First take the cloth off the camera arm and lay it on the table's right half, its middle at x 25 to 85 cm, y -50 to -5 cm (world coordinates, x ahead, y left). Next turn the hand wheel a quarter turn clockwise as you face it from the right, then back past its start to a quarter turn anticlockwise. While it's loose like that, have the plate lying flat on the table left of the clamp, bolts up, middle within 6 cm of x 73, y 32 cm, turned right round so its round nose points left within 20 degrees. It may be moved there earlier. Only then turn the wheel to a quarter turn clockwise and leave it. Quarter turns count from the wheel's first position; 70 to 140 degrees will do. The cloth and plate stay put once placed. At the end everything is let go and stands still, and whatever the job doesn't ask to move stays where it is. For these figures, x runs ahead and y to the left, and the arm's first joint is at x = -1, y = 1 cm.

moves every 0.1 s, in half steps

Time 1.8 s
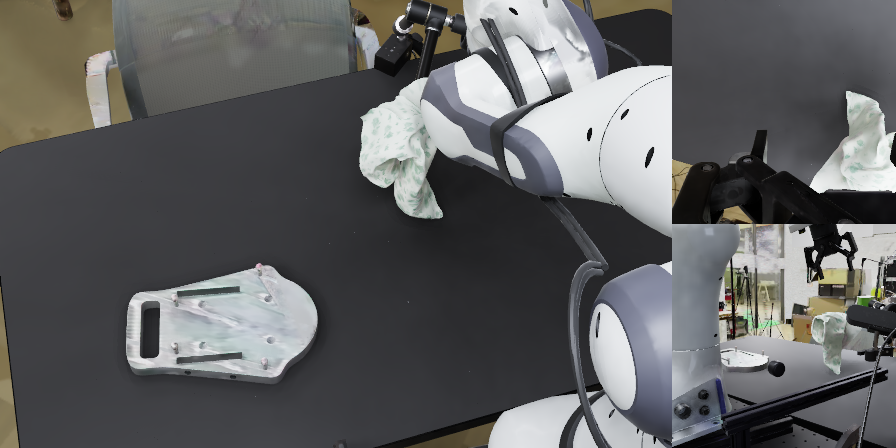C555 R557735446520595525410528466089e567635320

R480514513497508505500
R460528526492516509500
R440540540488524514500
R427546552487528515500
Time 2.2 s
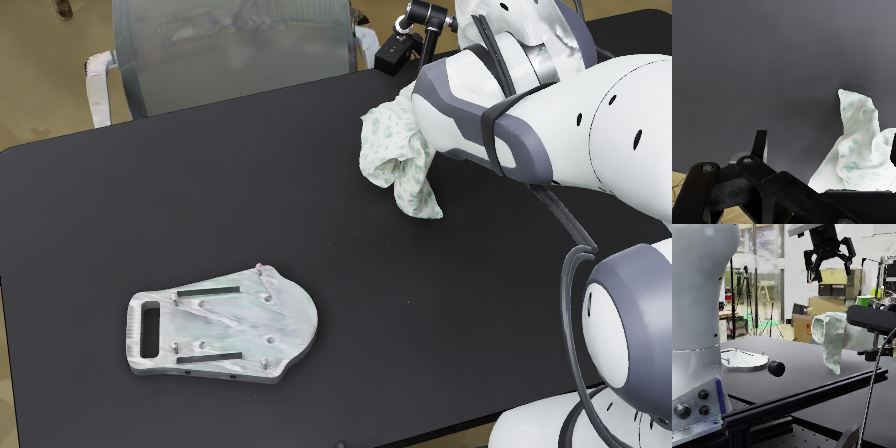C555 R553738448517596521407523472089e566635325

R423548558485530517500
R423548560484532518500
R424546559482532516500
R425544556482532516500
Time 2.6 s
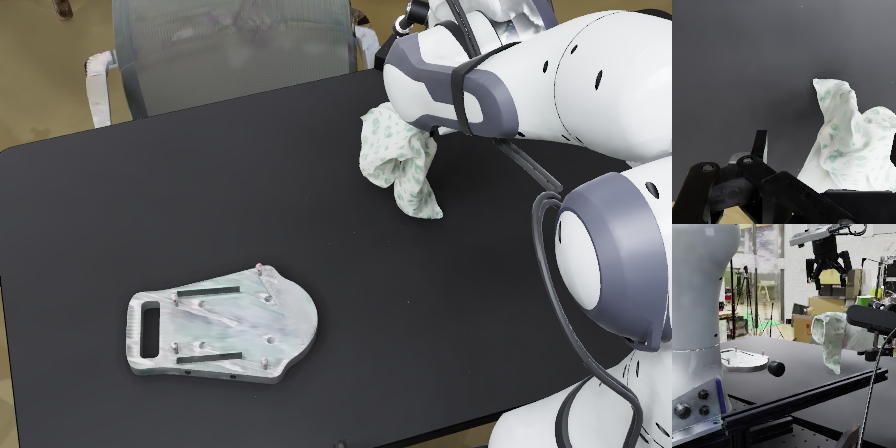C555 R543746455511598514402513484089e564635340

R428540551481530515500
R435534546483526514500
R444528539484524512500
R461516528488518507500
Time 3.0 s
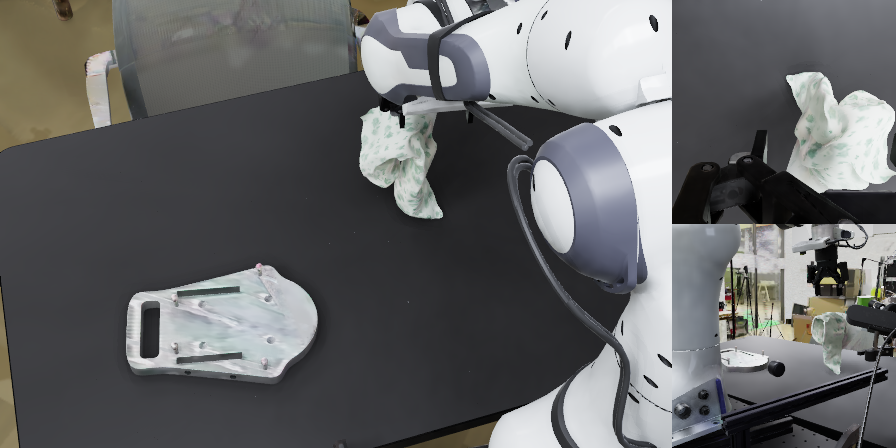C555 R534752461505600507400506495089e562637352

R466512521489514506500
R470508516491512505500
R470506513492512506500
R471504512491512505500
